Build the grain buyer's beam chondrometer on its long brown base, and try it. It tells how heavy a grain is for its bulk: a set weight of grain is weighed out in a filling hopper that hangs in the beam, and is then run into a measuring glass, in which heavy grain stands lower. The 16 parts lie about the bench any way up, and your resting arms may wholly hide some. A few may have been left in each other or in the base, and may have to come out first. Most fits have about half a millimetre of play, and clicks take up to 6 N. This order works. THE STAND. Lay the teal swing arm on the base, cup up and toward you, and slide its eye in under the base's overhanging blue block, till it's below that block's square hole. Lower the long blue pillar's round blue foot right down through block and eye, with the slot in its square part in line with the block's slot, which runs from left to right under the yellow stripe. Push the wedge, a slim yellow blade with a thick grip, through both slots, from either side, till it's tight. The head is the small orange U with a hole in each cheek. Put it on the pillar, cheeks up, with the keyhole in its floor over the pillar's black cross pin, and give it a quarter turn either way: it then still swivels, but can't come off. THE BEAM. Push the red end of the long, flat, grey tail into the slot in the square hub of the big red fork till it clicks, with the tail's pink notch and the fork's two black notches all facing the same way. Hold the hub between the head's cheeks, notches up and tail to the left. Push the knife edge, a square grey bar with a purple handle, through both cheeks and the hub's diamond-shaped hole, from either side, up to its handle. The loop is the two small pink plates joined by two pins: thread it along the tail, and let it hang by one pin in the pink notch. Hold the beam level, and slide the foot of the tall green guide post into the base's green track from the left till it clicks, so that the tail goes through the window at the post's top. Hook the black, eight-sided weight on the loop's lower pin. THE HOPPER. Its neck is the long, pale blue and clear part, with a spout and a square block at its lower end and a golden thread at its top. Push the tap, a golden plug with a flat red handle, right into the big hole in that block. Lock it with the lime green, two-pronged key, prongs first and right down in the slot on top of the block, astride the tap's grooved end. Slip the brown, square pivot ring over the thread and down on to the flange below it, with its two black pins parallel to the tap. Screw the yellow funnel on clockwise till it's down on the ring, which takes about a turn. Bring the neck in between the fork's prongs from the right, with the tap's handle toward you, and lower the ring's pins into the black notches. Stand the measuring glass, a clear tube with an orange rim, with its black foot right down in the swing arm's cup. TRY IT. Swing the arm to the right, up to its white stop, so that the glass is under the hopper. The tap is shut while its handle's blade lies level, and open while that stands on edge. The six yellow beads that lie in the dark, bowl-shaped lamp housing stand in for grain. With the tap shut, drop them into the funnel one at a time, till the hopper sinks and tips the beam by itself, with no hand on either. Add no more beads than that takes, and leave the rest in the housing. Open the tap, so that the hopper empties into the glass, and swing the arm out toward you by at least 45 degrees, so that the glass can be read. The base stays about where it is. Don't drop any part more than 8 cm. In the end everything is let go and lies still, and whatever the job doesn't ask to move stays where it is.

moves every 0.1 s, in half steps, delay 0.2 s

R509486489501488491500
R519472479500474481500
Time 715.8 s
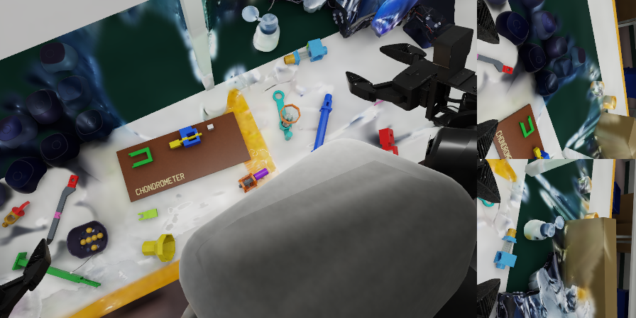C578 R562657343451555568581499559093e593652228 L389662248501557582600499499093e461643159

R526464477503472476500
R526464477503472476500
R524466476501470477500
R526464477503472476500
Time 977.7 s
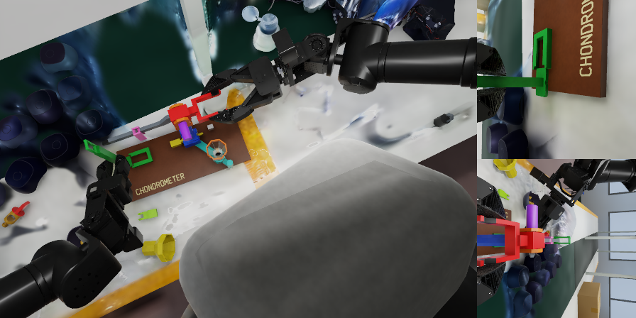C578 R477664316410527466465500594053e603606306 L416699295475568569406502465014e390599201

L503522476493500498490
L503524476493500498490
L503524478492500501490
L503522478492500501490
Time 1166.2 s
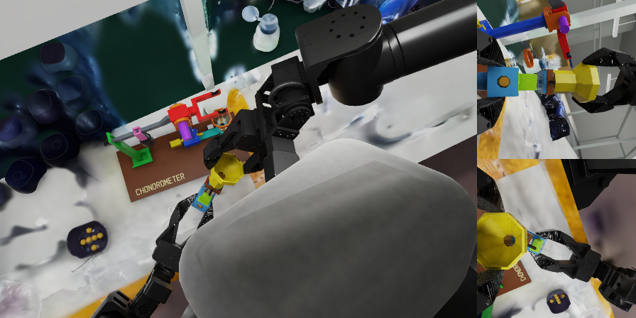C578 R489662280458584467409459509068e596577313 L477686268547500588586523454036e423630161

R500500494486530488490
R500500494486530488490
R500498494484530488490
R498498494484530488490
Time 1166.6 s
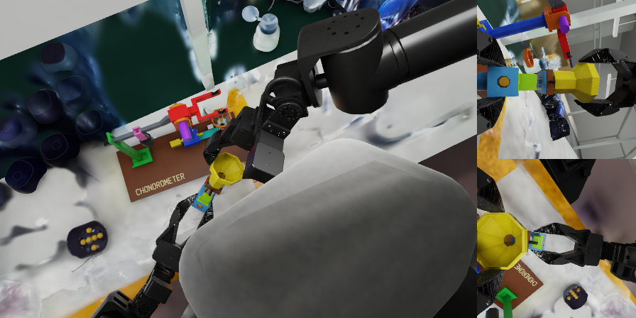C578 R489663280458585467411470535068e596577313 L477686268547500588586523454036e423630161

R498498494484530488490
R498498494486528488490
R498498494486528488490
R498498494484530488490
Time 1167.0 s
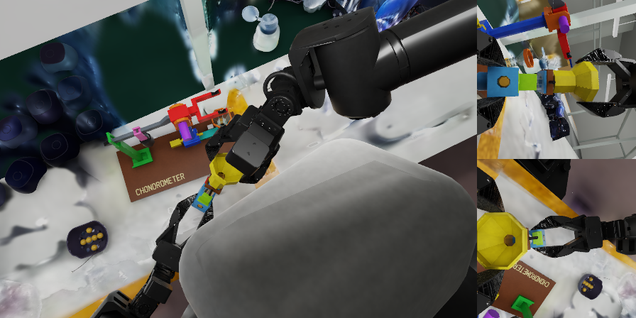C578 R489663280458585467420484558068e595578314 L477686268547500588586523454036e423630161

R498498494489516493490
R498498494
R498498494
R498498494
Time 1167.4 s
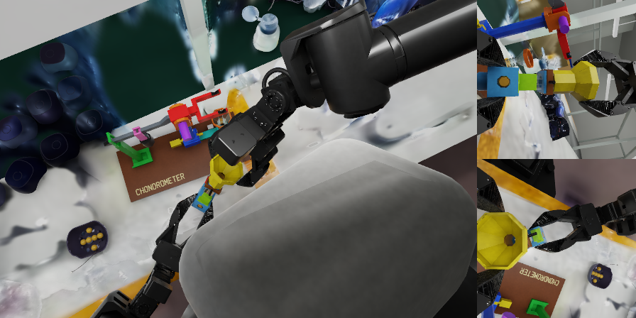C578 R489663280459585467430494571068e594578314 L477686268547500588586522454036e423630161

R498498494
R499498496
R501498496
R501498496
R499498496
R499500496
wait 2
R499500498494514494490
R499500498486528490490
R499500498486530488490
R500500500485532486490
R499500503485532486490
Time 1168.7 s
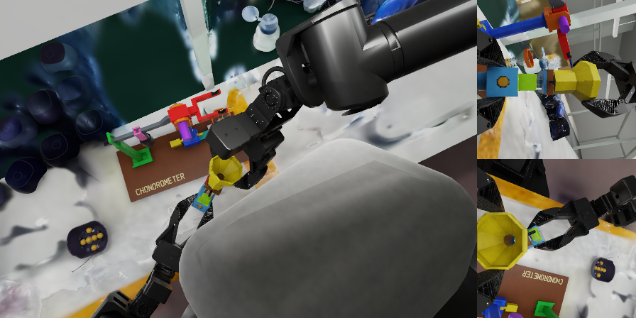C578 R489663279459585466440502580068e592579315 L477686268547500588586523454036e423630161

R499500503486532488490
R499502503486532488490
R499502503483530487490
R499500503483530487490
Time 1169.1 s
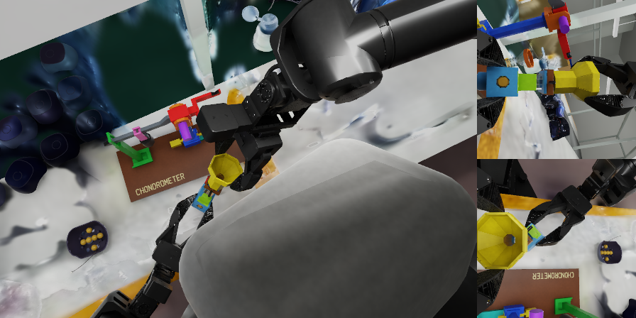C578 R489663279459585467461517591068e590580315 L477686268547500588586523454036e423630161

R499500503486532488490
R501502502485532486490
R501502502485532486490
R501502502485532486490
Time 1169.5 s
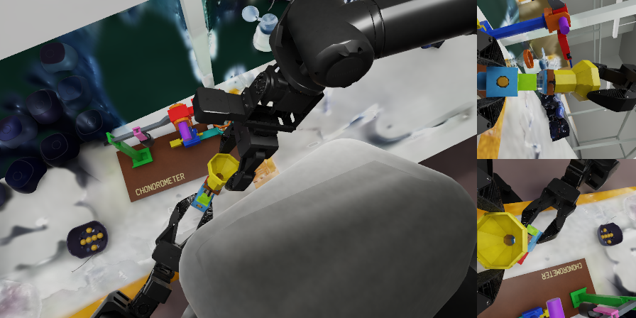C578 R488662279459585466485530594068e589581316 L476686268547500588586522454036e423630161

R501502502483532487490
R501502502483532487490
R501502502483532487490
R503502503486532488490
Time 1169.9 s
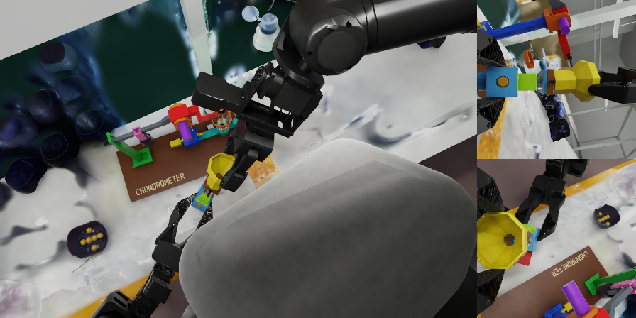C578 R488663279459585466511541590068e589581316 L476686268547500588586522454036e423630161

R503502503486532488490e513514496
R503502501485530486490e511514496 L504500499
R503502501483530487490 L504500499
R501502504483532487490
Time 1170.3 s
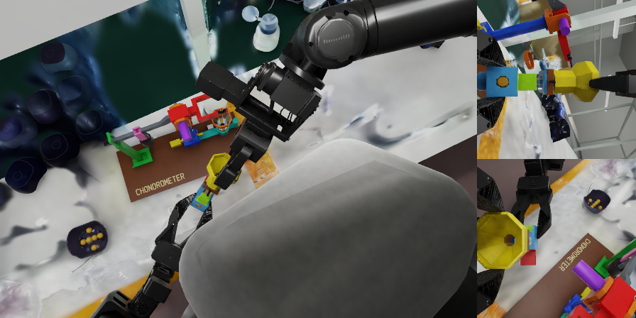C578 R488663279459585466536549580068e590582315 L476686268547500588586523455036e423630161

R501502504483532487490 L504500499
R503502503486532488490 L504500499
R503502503486532488490 L504500499
R503502503486532488490 L504500499
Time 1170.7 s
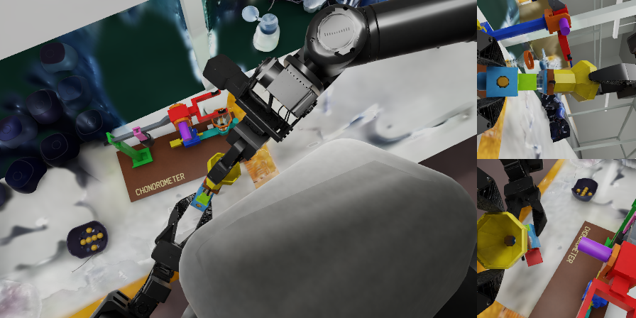C578 R488663279460585465555553565068e592584315 L476686268547500588586523455036e423630161

R503502503486532488490
R503502503485530486490
R503502503485530486490
R501502504486532488490e518526490
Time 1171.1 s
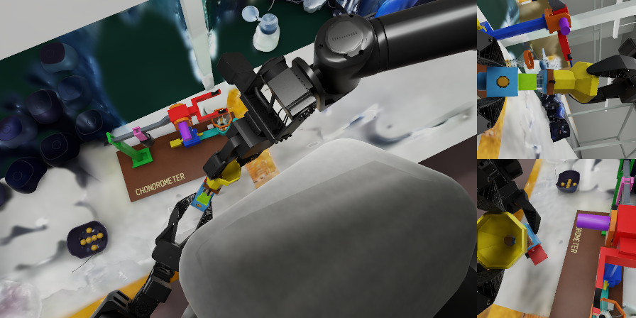C578 R488663279459585466573553543068e596585314 L476686268547500588586523454036e423630161

R501502504486532488490e520534489
R501502502486530488490
R501500502486530488490
R501500504486532488490
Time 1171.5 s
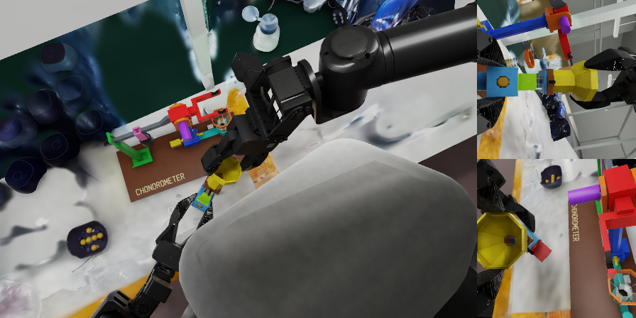C578 R488663279460585465586548518068e598589312 L476687268547500588586523454036e423630161

R499500503484532490490
R499502503484532490490
R499500503484532488490e502568472
R499500503492518494490
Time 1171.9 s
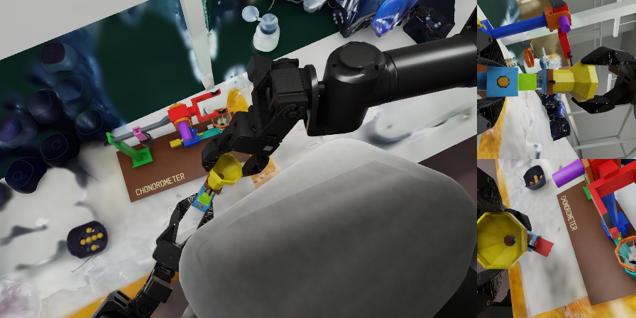C578 R489663279460585465591540492068e601602308 L477687268547500588586523454036e423630161

hold
hold
hold
hold
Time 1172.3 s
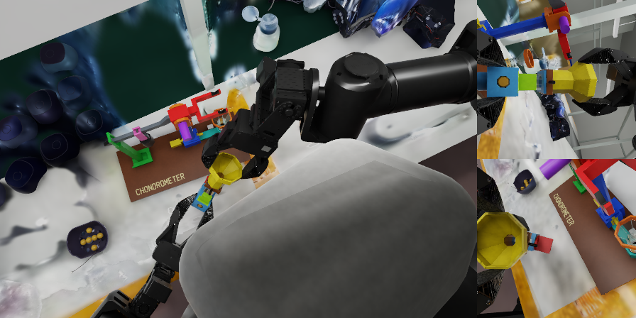C578 R489664279459584465591534476068e601611305 L477686268547500588586523454036e423630161

R499500503494512496490
R499502503488526489490
R500500500485530486490
R499500498486532488490e482544483
R497500499486532488490
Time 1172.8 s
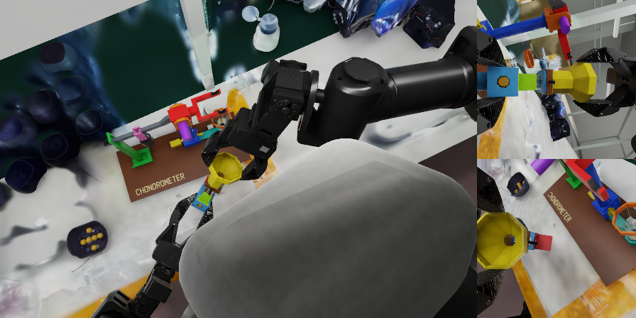C578 R489664279459585465590529466068e601613304 L476687268547500588586523454036e423630161

R497500499484530488490
R498500501484530488490e472540486
R500500500485532486490e467542483
R497500499491518492490
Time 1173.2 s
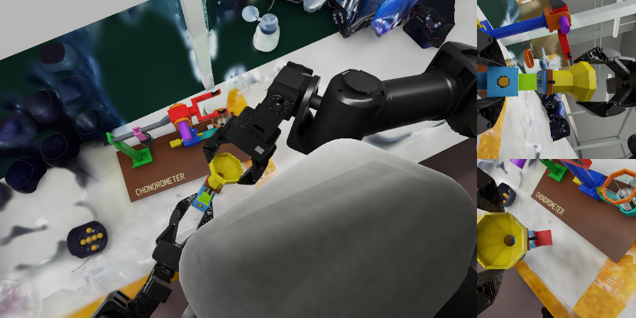C578 R489664279460585465580514441068e596621301 L477687268547500588586523454036e423630161

L498500501500500500463
L498502501500500500463
L498502501500500500463
hold
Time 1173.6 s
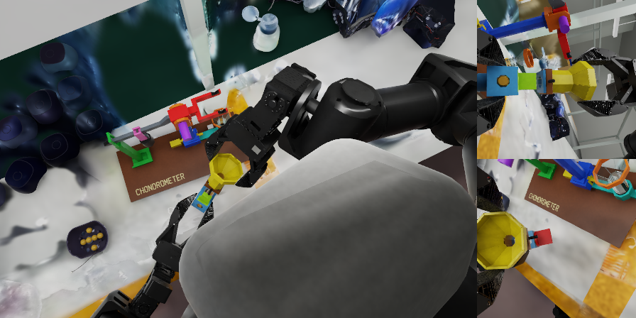C578 R489664279460585465573507433068e592625300 L477686268547500588586522454038e423630161

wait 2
L500500500500500500514
L500500500500500500514
L500500500500500500512
L497506499498500501505
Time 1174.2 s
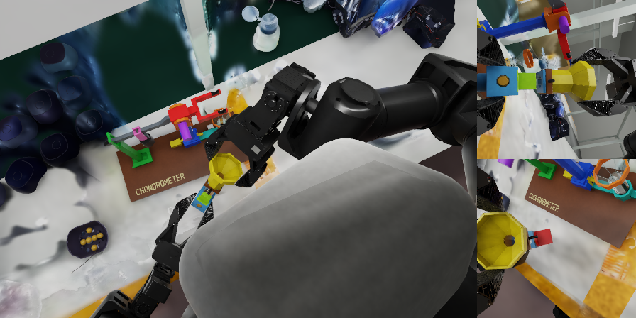C578 R488664279460585465573507432068e592625300 L477686268547499588586522454042e423630161

L499506498
L499504498
hold
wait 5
L488502481e496494495
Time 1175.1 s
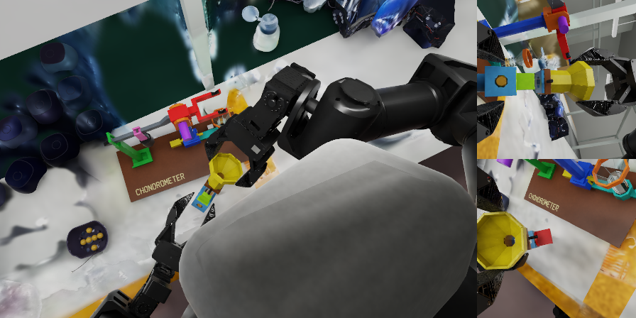C578 R488664279460585465573507432068e592625300 L477686268548500588586522454050e423630161

L467502441e489478485
L460504433e484472484
L477506461e491484492
L495502491
hold
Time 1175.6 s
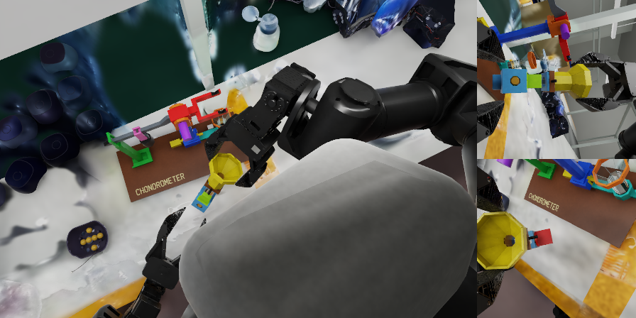C578 R488664279460585465573507432068e592625300 L472686259547500588586522454050e421627159

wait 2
R501500502506488506490
R503498501514474510490
R506502506516472512490
R504502505516470512490e520508485
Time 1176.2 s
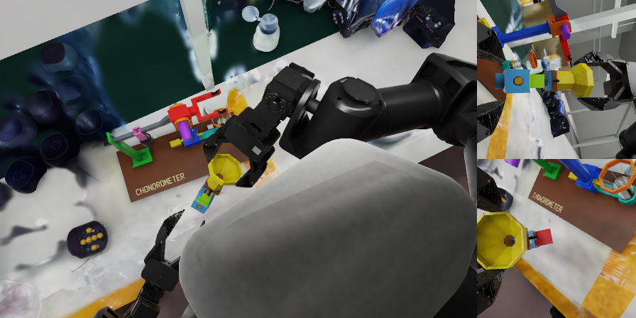C578 R488663279459584465578512439068e594625299 L471687258548500588586522454050e421626159

R504502507516472512490e518510484
R501502504514472512490
R502500508514472512490
R503500510516472512490
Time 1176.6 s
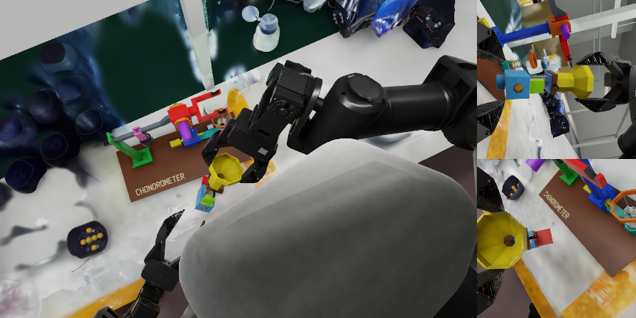C578 R489663279460585466587524458068e598625298 L471686258548500588586522454050e421626159

R502500508516472512490
R502500506516470512490
R502500508516470512490
R502500508514472512490
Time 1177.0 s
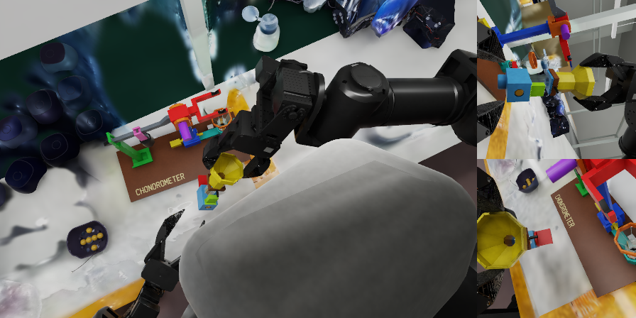C578 R489663279459585467591538485068e601622298 L471686258548500588586522454050e421626159

R502500508514472512490
R502500508516470512490
R501498508516470512490
R500498506516472512490
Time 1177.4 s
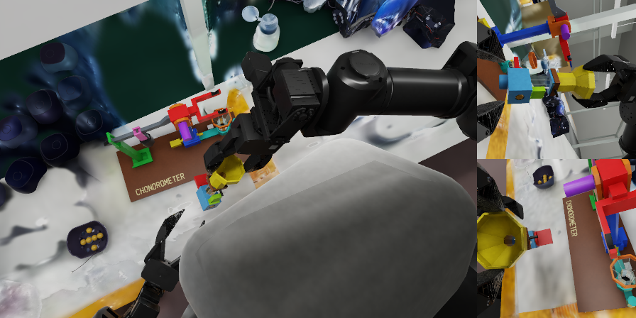C578 R490662279459585467589546508068e602620299 L471686258548500588586522454050e421626159

R497498505516472512490
R499498504516470512490e491478518
R499496504516470512490e491476518
R502498506516470512490
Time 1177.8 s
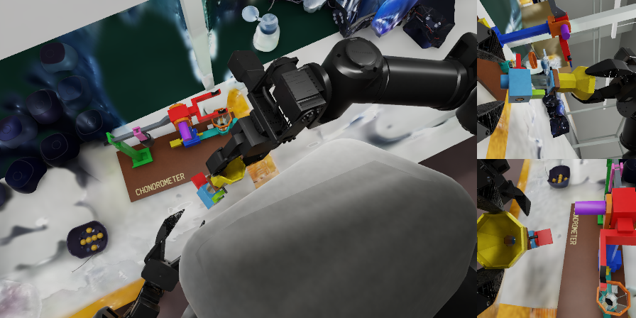C578 R490662280459586468578551537068e600618302 L471686258548500588586522454050e421626159

R500498506514470512490
R499496504514470512490
R497496505516470512490
R497494505516470512490
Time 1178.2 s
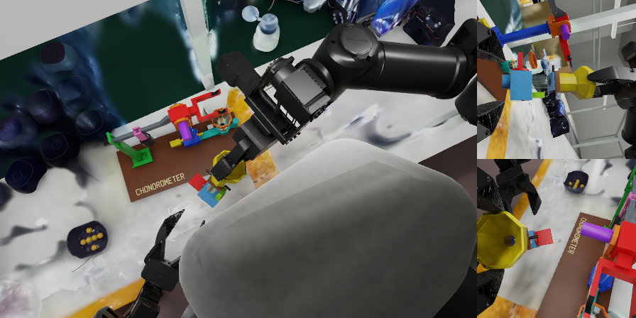C578 R491662280459586469562551559068e598614305 L471686258548500588586522454050e421626159

R497492505516470512490
R500492506516470512490
R500492506516470512490
R498492507516470512490
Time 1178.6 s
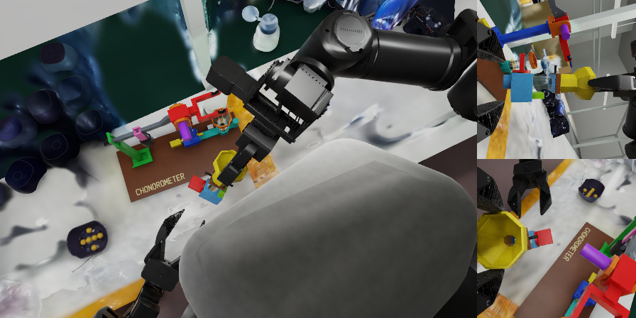C578 R491662280459586470545547576068e595613306 L471686258548500588586522454050e421626159

R497490505516470512490
R499490504518470511490
R499490504518470511490
R499490503516470512490
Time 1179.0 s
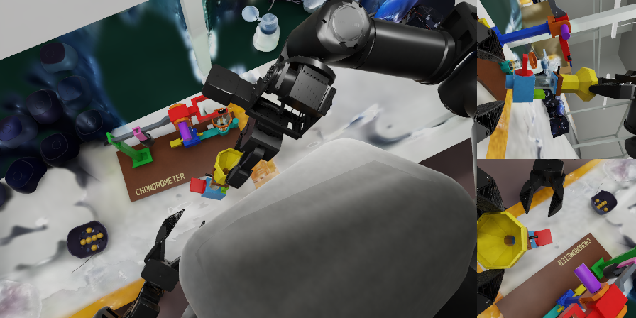C578 R492661281460587472519538591068e590613308 L471686258548500588586522454050e421626159

R497492499507484508490e497490505
R495494497e508484506
R501498504
hold
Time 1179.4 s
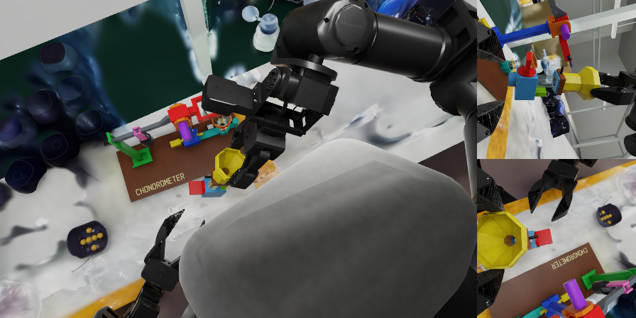C578 R492660281458587473502530595068e588613309 L471686258548500588586522454050e421626159

R503496501508486504490
R504494501515474508490
R500488500518470511490
R503488501518470509490e508470512
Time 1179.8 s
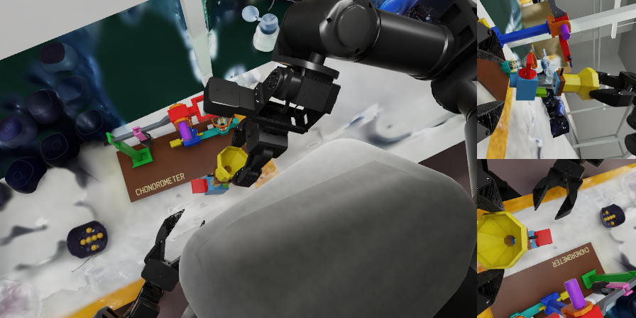C578 R493660282459588475495525597068e587612309 L471686258548500588586522454050e421626159

R506484506521470508490
R511486509523468507490
R510486505521468508490
R511486507521470508490
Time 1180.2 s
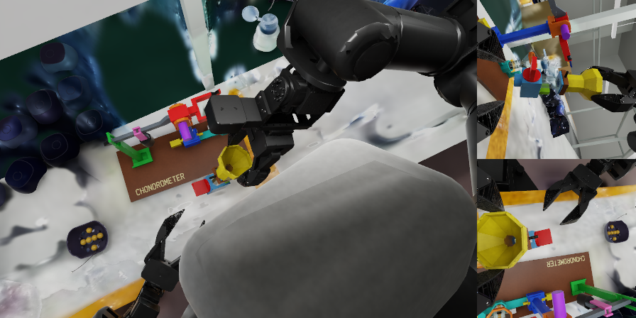C578 R494658283460589477472512595068e588608311 L471686258548500588586522454050e421626159

R511488503521470506490e540424513
R514492506522468503490e539412511
R521494512523468501490
R520492508523470501490
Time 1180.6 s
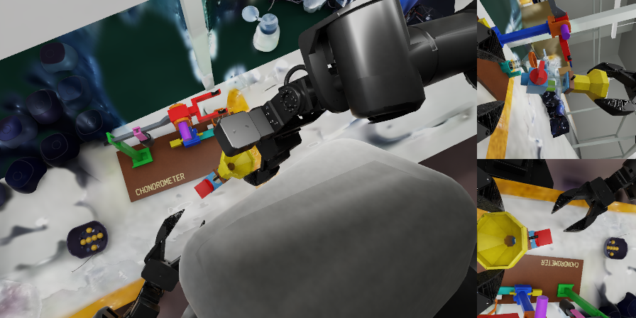C578 R495655283459589481450496587068e594599312 L471686258548500588586522454050e421626159

R519490507521470500490
R518488509521468500490e522440497
R517488513523470499490e521442493
R519488513522470497490
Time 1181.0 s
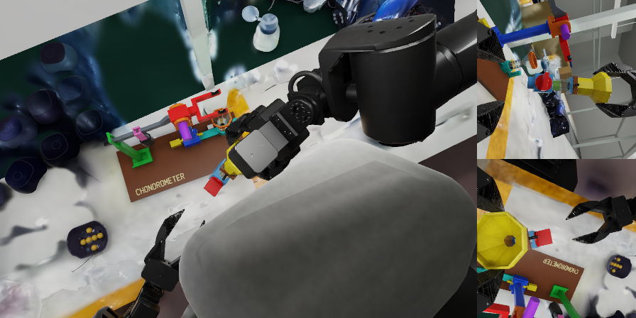C578 R498653284461591485434484573068e598588312 L471686258548500588586522454050e421626159

R516488512520468498490
R517488513520470498490
R516488522520472496490
R512488525519470494490
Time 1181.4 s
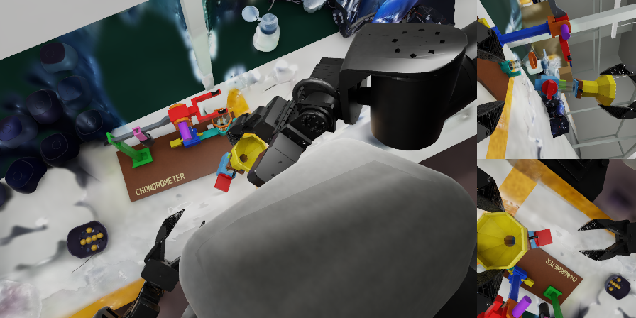C578 R501650286465593491417473549068e603577311 L471686258548500588586522454050e421626159

R508490539520472489490
R506490544519472488490
R501490550517472486490
R500490552517472486490
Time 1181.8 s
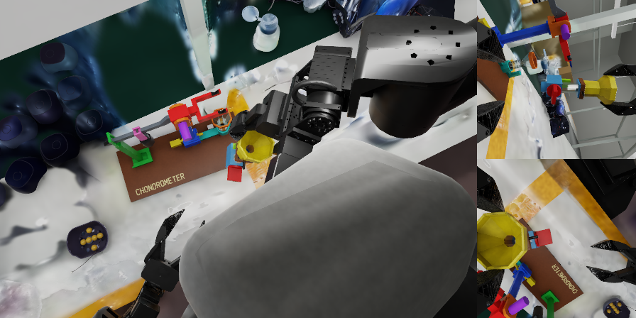C578 R504648291472596497407473525069e604572310 L471686258548500588586522454050e421626159

R496490566513474483490
R495490575508476480490
R494494554505490488490
R492496553503494489490e467482508
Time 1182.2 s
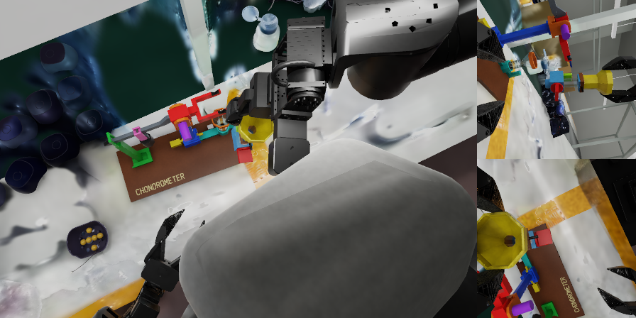C578 R504646302484599501401484501068e599567311 L471686258548500588586522454050e421626159

R492496561500488481490
R491492576502490480490
R485494564501492483490
R482498550500494485490
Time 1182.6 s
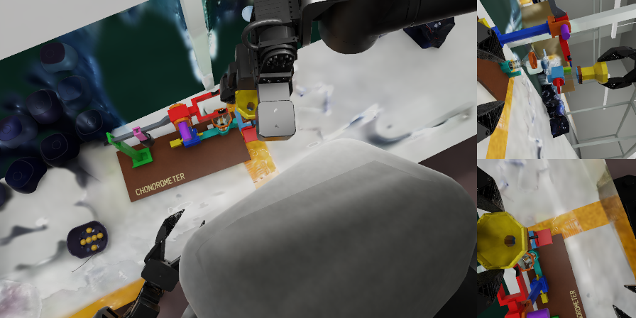C578 R503645314495600502400495491068e591564313 L471686258548500588586522454050e421626159

R483500539499494490490
R489500531499496492490
R487502512
R483504499
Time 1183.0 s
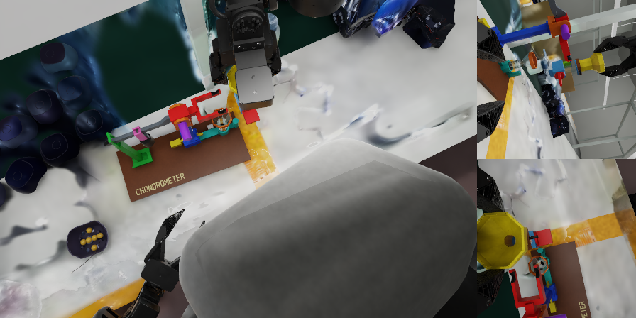C578 R500644323504600502401505485068e581564315 L471686258548500588586522454050e421626159

R484504495
R486502496
R486502496
R486500496
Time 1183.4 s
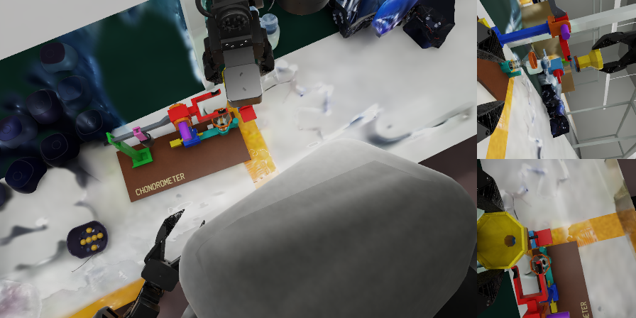C578 R498645323506600502401506485068e577564316 L471686258548500588586522454050e421626159

R488500495
R488500495
R491500499e489490497
R494500500e493490498
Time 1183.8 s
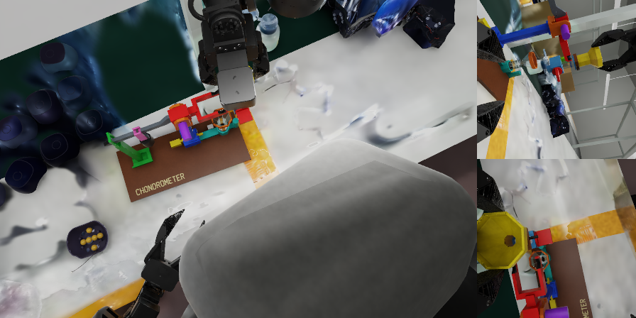C578 R495646323506600502401506485068e575564316 L471686258548500588586522454050e421626159

hold
hold
hold
R492502501505500488490
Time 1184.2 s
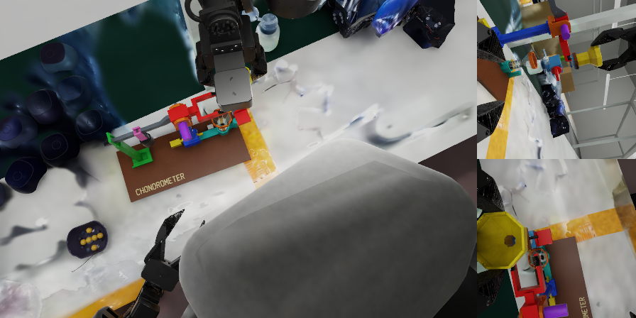C578 R495646322506600502401506485068e572563316 L471686258548500588586522454050e421626159

R486506496509500476490
R483506493510500474490
R486506496509502476490
R489504497507502481490e439482486
R493502498503500491490e465480488
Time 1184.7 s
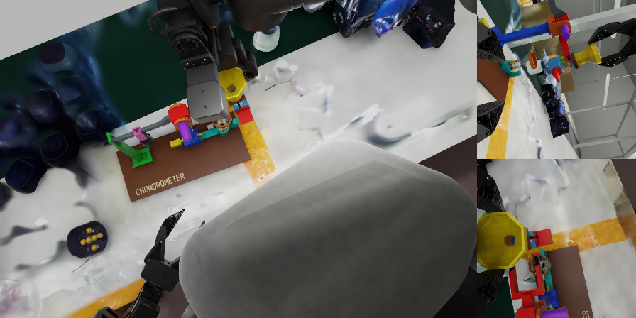C578 R492647321521597507403522486068e562561315 L471686258548500588586522454050e421626159

R496500506506500492490
R494502502506502487490
R492504496505500484490
R492506496505500484490
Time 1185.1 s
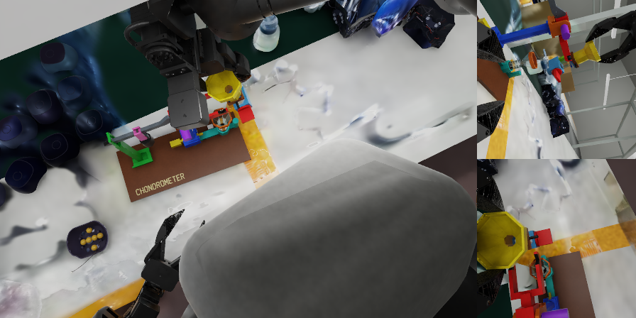C578 R491647321530595511406531488068e553559312 L471686258548500588586522454050e421626159

R496506499503500491490
Re492492494
Re499490496
hold
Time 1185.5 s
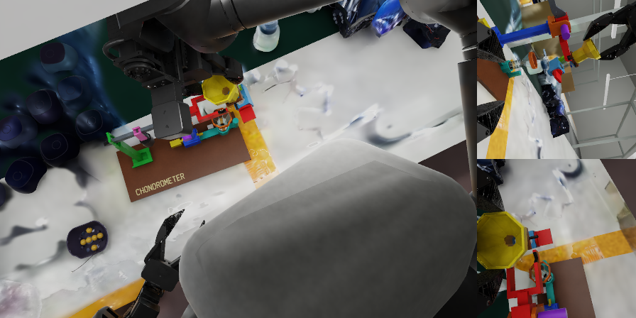C578 R489648321537592514409539489068e545560310 L471686258548500588586522454050e421626159

hold
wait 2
R495500497
R490500495
R487500494
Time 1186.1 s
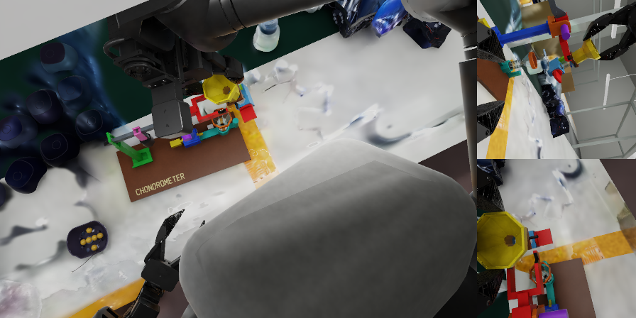C578 R489648321538592514409539489068e545559310 L471686258548500588586522454050e421626159

R487502494
R490502495
R490500495
R490500495
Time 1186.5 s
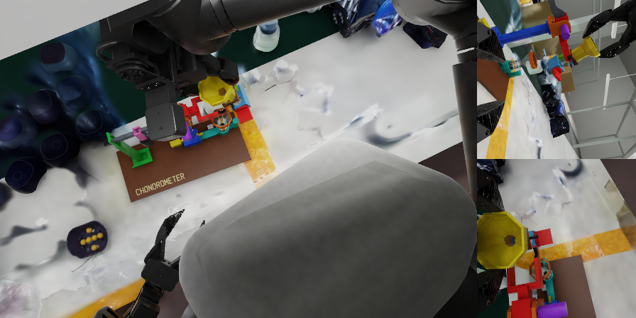C578 R487648320538592514409539489068e543560309 L471686258548500588586522454050e421626159

R490502495
R495502497
R497500499
hold
